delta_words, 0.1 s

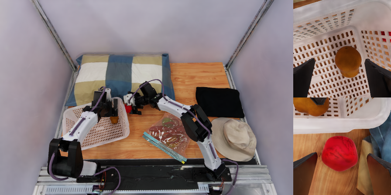R -108 915 466, -86 51 -1, -17 -28 94, 83. L -225 905 422, 8 83 55, 100 -8 -2, 79. Camera 985, -1 87 50, 100 1 0

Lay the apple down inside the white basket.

R left 8 down 30 away 4 tipnear 1 cw 2 tipright 1 open 1 L right 6 up 37 near 16 tipnear 2 cw 1 tipright 5 open 11
